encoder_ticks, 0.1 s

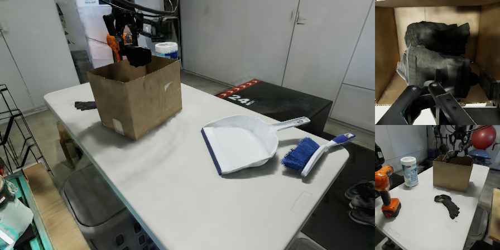R joints 34 -9 -23 -112 -3 102 -89, 503 85 284, -3 0 -100, -98 -18 3, 53. Camera 144 -595 438, 56 63 -54, 73 -68 -3
2433,1941,1791,777,2015,3212,1039,53

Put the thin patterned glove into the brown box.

2431,1929,1787,678,2008,3320,1035,13
